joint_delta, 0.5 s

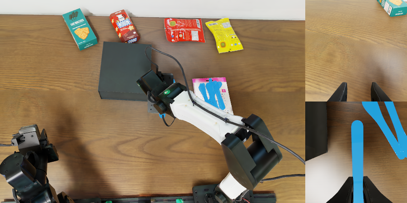R joints 35 103 66 -40 15 40, 325 -82 71, 33 -9 -94, -12 -99 5, 11. L joints 26 24 12 -17 18 8, 234 311 141, 88 10 -46, 12 -99 1, 25. Camera 31 45 924, 33 -10 -94, -11 -99 7

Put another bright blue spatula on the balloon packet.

R499484519495498499489 L500500500500500500501
